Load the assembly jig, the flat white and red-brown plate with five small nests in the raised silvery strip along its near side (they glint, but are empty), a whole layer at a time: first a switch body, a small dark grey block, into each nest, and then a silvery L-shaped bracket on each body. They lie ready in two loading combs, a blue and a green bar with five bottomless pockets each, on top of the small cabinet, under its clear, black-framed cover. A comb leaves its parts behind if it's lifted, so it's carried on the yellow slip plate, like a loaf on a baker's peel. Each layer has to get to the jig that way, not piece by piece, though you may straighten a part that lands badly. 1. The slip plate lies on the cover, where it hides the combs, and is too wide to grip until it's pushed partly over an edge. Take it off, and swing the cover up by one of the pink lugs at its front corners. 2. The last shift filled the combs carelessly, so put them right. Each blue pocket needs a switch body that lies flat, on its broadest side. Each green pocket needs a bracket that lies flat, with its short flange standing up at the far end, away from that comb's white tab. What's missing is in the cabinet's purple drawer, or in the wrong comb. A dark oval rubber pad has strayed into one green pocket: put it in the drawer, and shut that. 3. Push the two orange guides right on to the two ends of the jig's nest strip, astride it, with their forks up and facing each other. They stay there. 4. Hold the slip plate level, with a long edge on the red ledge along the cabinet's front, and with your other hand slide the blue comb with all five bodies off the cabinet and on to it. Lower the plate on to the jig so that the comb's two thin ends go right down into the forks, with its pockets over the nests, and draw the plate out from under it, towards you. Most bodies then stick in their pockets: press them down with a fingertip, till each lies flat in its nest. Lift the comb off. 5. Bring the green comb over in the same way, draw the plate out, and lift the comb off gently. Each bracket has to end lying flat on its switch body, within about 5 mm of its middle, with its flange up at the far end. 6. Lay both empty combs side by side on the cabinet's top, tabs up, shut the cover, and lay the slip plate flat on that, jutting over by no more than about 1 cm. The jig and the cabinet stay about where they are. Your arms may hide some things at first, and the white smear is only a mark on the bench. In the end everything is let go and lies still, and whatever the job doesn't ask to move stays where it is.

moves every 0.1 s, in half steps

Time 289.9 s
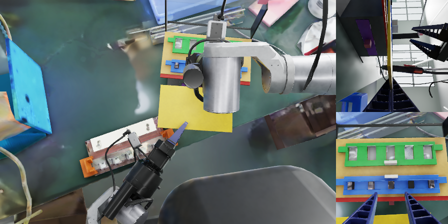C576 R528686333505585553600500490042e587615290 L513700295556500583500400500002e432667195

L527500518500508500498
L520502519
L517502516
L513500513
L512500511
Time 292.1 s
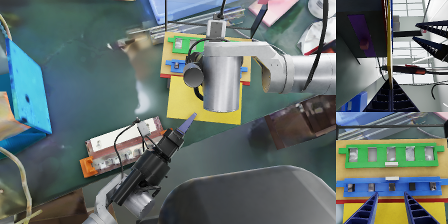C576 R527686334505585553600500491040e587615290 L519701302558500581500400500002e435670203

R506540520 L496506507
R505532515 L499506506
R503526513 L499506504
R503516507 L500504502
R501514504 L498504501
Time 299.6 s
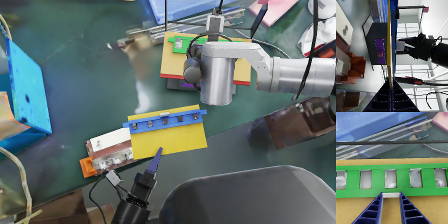C576 R529697348506579561600500490025e584620290 L493705276534501594500400501002e435660173

L452516458502490500498
L448518457502490499498
L454518461502490500498
L456516461502490500498
L452516460502490500498
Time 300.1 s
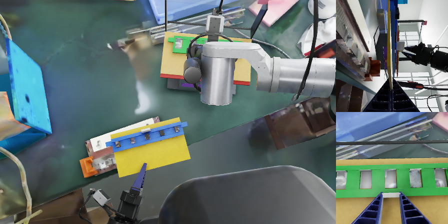C576 R529697348506579561600500490025e584620290 L481711265525501597500400501002e434657169

L460512468502494500498
L466510471502494500498
L469506474504494501498
L472508477502494500498
L482502488
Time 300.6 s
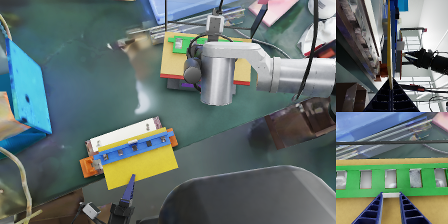C576 R529697348506579561600500490025e584620290 L473715258521501598500400501002e434656168

L484498490
L484498490504496499498
L486498491e510500494
L489498493
L489496495
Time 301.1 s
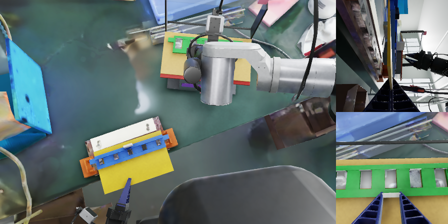C576 R529697348506579561600500490025e584620290 L470716256519501598500400501002e435656167

L491496494502498500498
L491494494
L489496493504496501498
L492494498
L498494501
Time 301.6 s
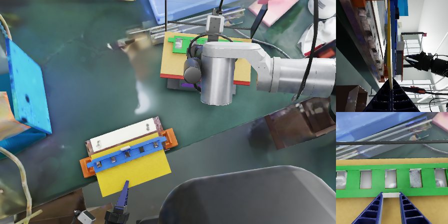C576 R529697348506579561600500490025e584620290 L469717254518501598500400501002e436656167

L498492501
L498490501
L497490503
L499490504
L500494502
L500496502
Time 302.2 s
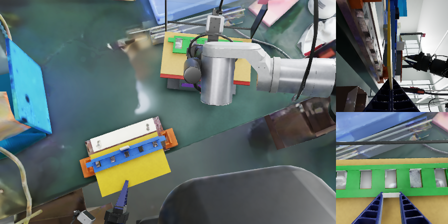C576 R529697348506579561600500490025e584620290 L468716255517500598500400500002e436656167

hold
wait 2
R499502487
R497502477
R496502462
R494502454
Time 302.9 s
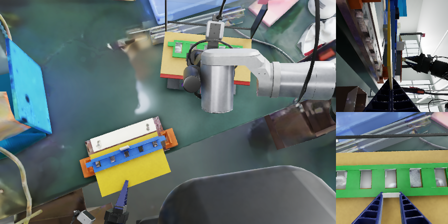C576 R529697344506579562599500490026e585621290 L468716255517500598500400500002e436656167

R493502449
R493502449
R494502447
R494502447
R495502468
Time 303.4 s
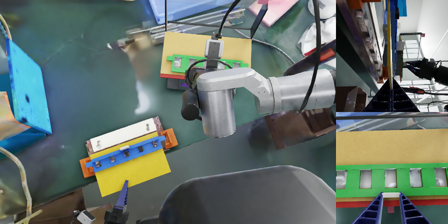C576 R528697331506579562599500490026e586622289 L468716255517500599500400500002e436656167

R494502488
R497502497500500500514
R497502497500500500512
R499500498500500500509
R497494503
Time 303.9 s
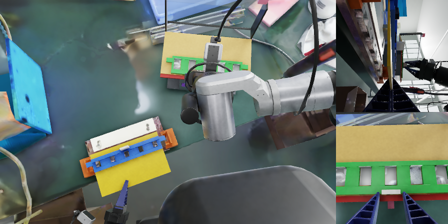C576 R528698330506579561599500490036e585623289 L468716255517500599500400500002e436656167

R497494503
R499496504
R495476485
R492456465
R477464460500480500500
R469484464498464500500
R467494464498460500500
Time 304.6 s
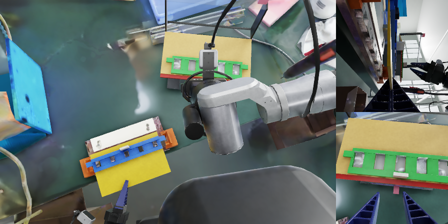C576 R524692322499579561600500502036e586620289 L468716255517500599500400500002e436656167

R465494463498462500500
R466496461498460500500
R467496464500460500500
R467498464500462500500
R466498461498462500500
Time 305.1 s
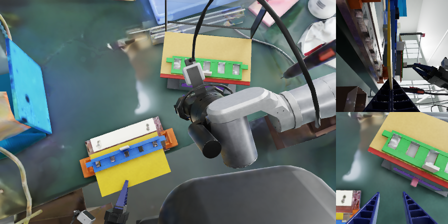C576 R513691312476580555592500540036e590617289 L468716255517500599500400500002e436656167

R467498464499460498500
R467500464499460498500
R469502464498462500500
R473504467500462500500
R476506470500462500500
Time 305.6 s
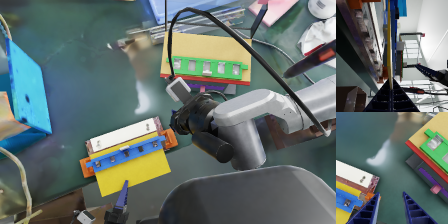C576 R505691304460581543574500567036e592614289 L468716255517500598500400500002e436656167

R476506472500462498500
R477506474500462498500
R477506476500462500500
R479508477500462500506
R478508479500464498506
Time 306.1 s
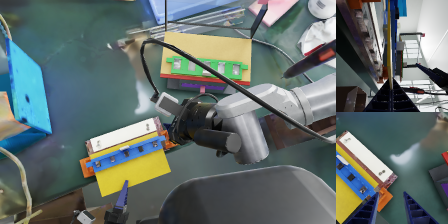C576 R498693295447581524542500591040e593611289 L468716255517500598500400500002e436656167

R478510479500464498505
R475510476500462498500
R477510476500462498500
R474508478500462500500
R476510478500462500500
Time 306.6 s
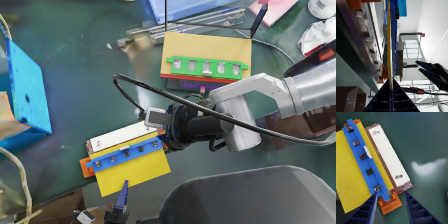C576 R491695288442581504507500600043e588606291 L468716255517500598500400500002e436656167

R476510478500462498500
R478508480500466498506
R481506485502472500506e474498506
R486506489502478500500e483506504
R491504494500490500500
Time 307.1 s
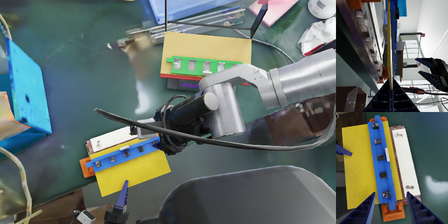C576 R487697282444582489481500598048e581604293 L468716255517500598500400500002e436656167

R493502496500492500500
R491502494500488500500
R491502494500488500500
R491502494500488500500
R491502494500488500500
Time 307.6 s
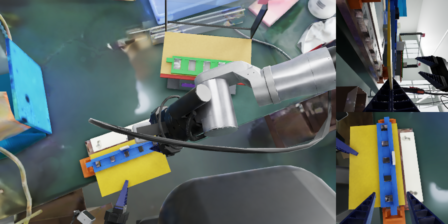C576 R485697280445582483471500596048e578604293 L468716255517500598500400500002e436656167

R491502496500490500500
R495502497500492500500
hold
hold
hold
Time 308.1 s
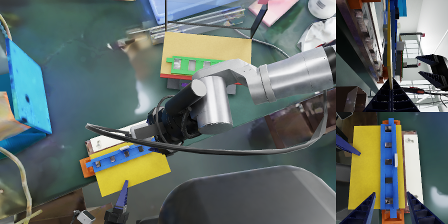C576 R484698280446582480466500594048e577605293 L468716255517500598500400500002e436656167

hold
R500516502 L504512501
R501530502 L506524501500502500498
R504536501 L504528499
R504532499 L502524499
R504526501 L502518499
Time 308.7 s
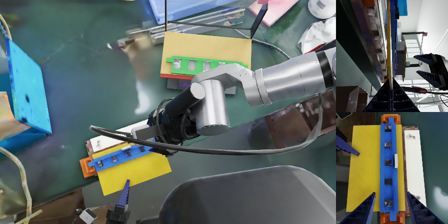C576 R484704280446582480466500594048e576609293 L469720255518499598501400499002e438659170

R504514501 L500512498
R502512500 L500510498
R500512500e505518497 L500510498
R502514499e507522497 L502510499
R500512500 L501510496
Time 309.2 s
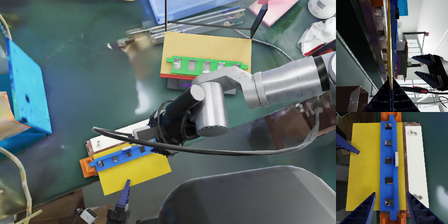C576 R484707280446582480466500594048e577613293 L469723255518499598501400499002e439661172

R502512500 L501510496
R502512500 L500510498
R502508500 L502508499
R502504500 L502506499
hold
